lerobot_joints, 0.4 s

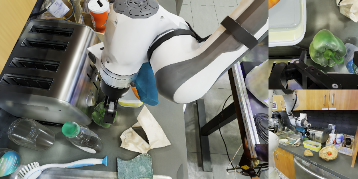R joints 6 16 10 -128 2 159 13, 589 183 103, 24 14 -96, -1 99 14, 87. Camera 497 376 607, 3 -46 -89, -100 -7 0
{"j1.pos": 6.2, "j2.pos": 16.0, "j3.pos": 10.2, "j4.pos": -127.7, "j5.pos": 1.7, "j6.pos": 159.4, "j7.pos": 13.4, "grip.pos": 100}

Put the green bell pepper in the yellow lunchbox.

{"j1.pos": 6.7, "j2.pos": 22.5, "j3.pos": 9.9, "j4.pos": -124.8, "j5.pos": 1.6, "j6.pos": 164.0, "j7.pos": 14.1, "grip.pos": 100}
